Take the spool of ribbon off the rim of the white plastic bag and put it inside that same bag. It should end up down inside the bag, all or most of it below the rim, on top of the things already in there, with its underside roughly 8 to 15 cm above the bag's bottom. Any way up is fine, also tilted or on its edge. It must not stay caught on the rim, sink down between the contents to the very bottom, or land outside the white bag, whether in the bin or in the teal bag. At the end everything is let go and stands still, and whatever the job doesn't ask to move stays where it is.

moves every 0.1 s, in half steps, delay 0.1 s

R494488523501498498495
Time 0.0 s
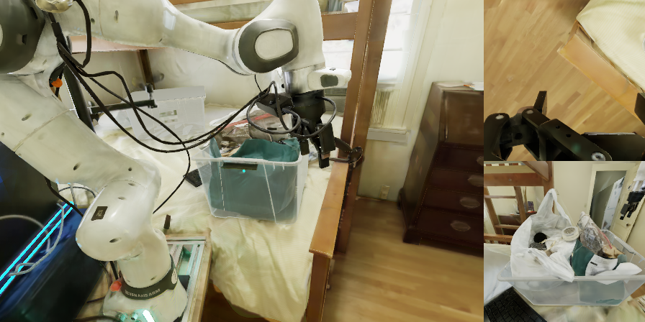C528 R538574383517598492477511597084e411497360

R488474543501498498495
R482462568503496495489
R475450586505496494493
R471444592505496494495
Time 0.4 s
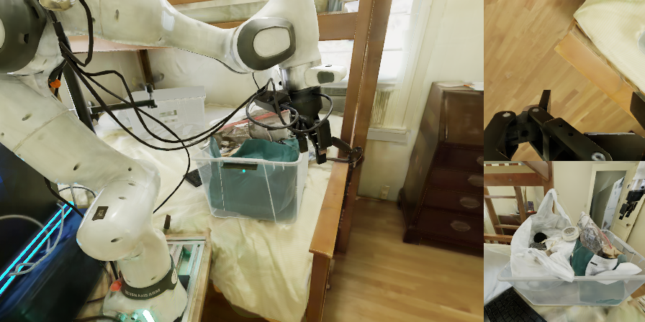C528 R537572389518598493475512596075e411497359

R467444593505496496493
R464448592505496496493
R464450592506496498493
R472462569
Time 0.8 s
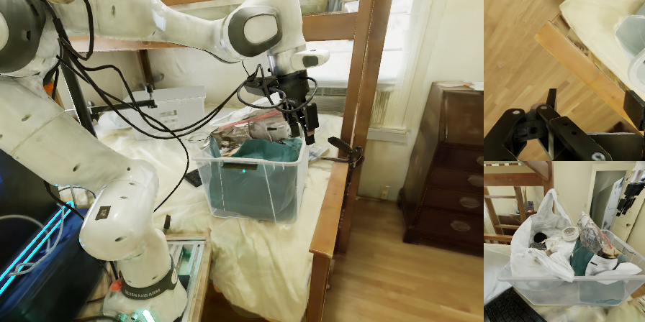C528 R534566402522597495473511596066e409498359

R472466569504498499493
R474468574504498499493
R469466586504496499494
R473472572
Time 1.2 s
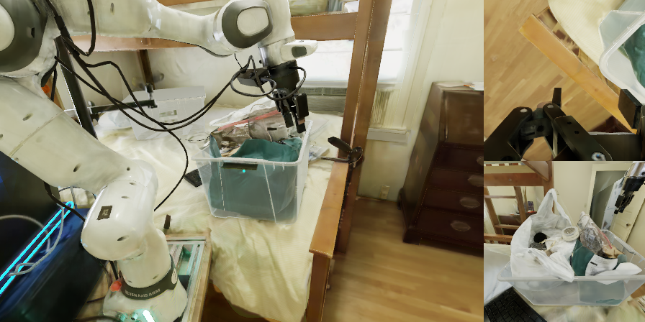C528 R531562413525597497470511595058e408498360

R473474577504498501494
R476476580504498501494
R473476591506496500495
R478480575
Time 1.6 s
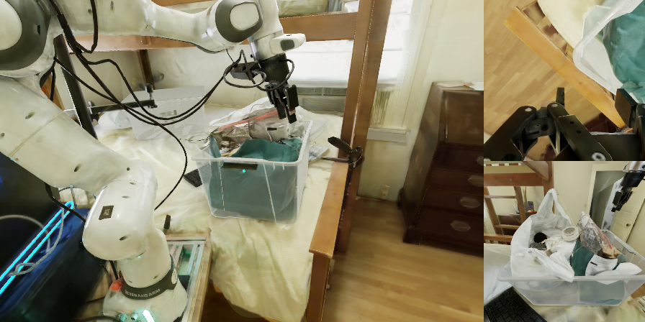C528 R527559423527596499468510594052e408498360

R478480580504496501495
R479482585506496500495
R476482597506496498500
R482484580506498500500
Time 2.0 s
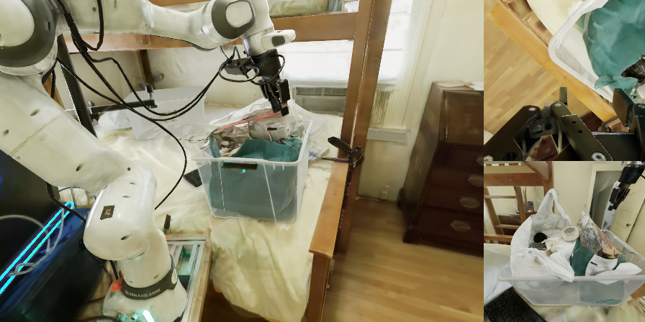C528 R524556434529596500466510594047e409498361

R483486584506496498500
R484486588506496498500
R484486601507494496500
R489488584505496496500
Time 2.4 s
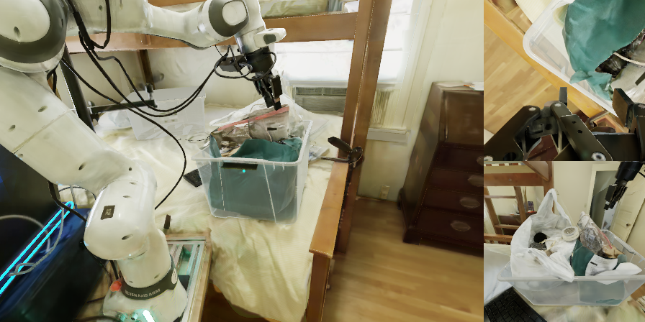C528 R520555445530595502464509593047e411497363

R490490586505496496494
R490490588505496496494
R489488599505496494495
R494490579505496494500
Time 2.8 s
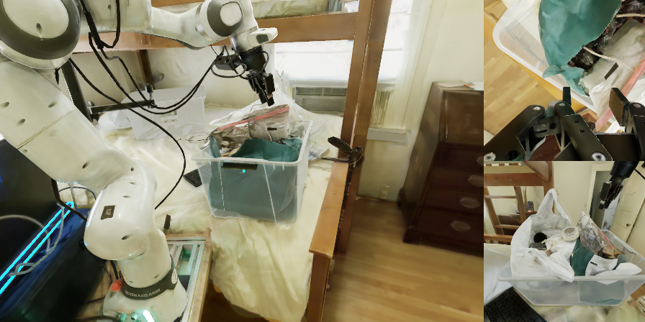C528 R516555457531595506462507592040e414497365

R495490583504496493500
R496490587504496493500
R493490598504494493500
R496492580505496494500
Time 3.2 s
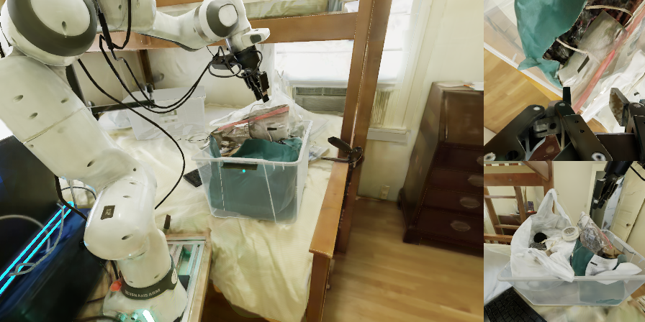C528 R513555468534594508459507591040e419496367

R499498582505496494500
R501502583505496494500
R497508595506496492500
R498506580505496494500
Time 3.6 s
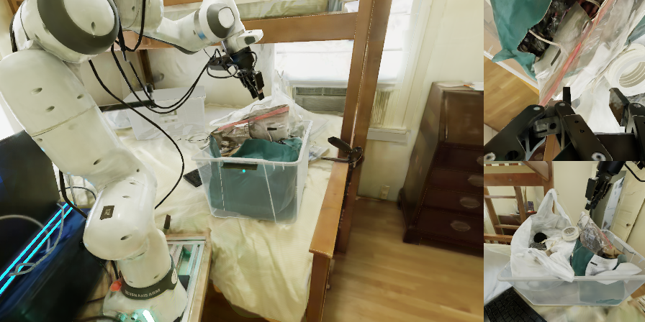C528 R510556479536593510457507590040e425495370

R496510580505496496500
R500512577505496496500
R502512577507496496500
R500512571508496498500
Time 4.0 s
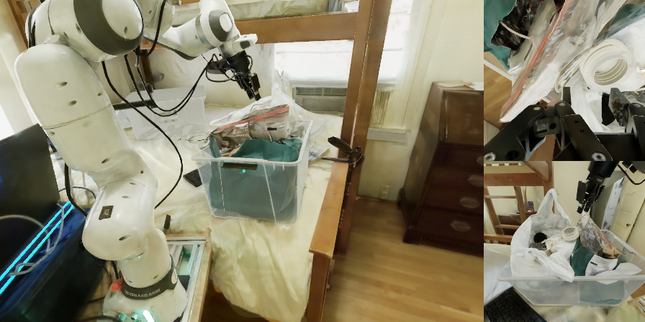C528 R508559489538592511455508589040e433495373

R502506558506498498500
R504504549
R504500543
R501500537504498499500
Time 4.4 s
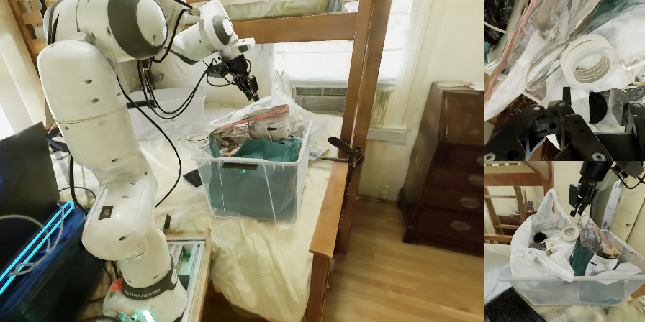C528 R507561496539591513454507588040e440496375

R499500534
R498500530
R498500530
R498500528504500499500
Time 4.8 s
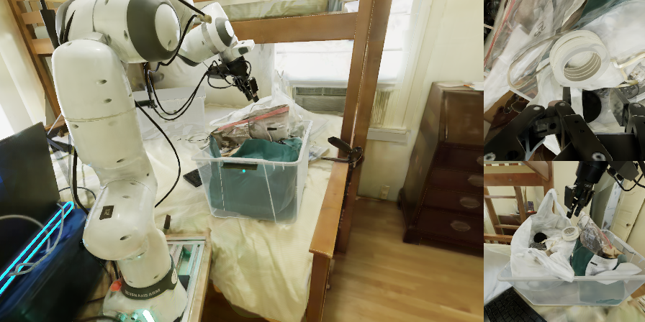C528 R507563500540591514453507588040e445497376

R499498523
R501496516
R501492512
R503490510
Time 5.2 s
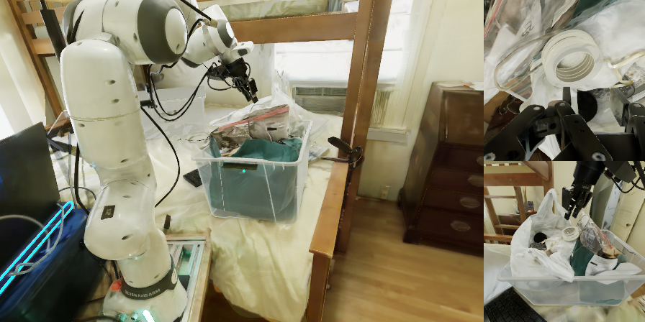C528 R506564502539591515453506588040e447497377

R503490510
R503490510
R502492508
R501496504
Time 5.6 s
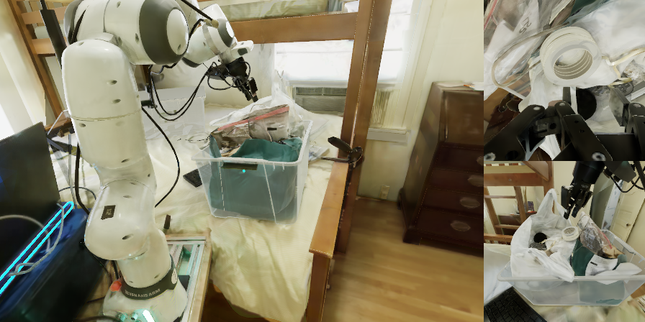C528 R507563503540590516453506588040e448497377

hold
hold
hold
hold
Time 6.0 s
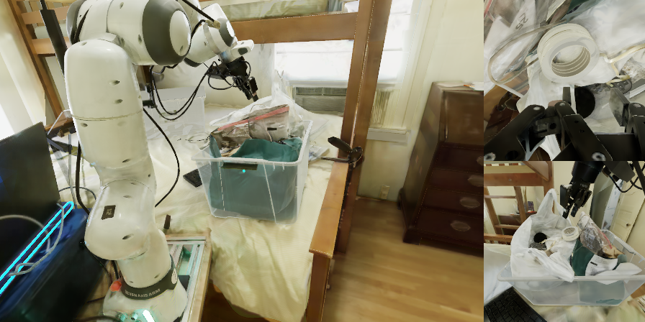C528 R507563504540590516453505588040e449498378

R499500496
hold
hold
hold
hold
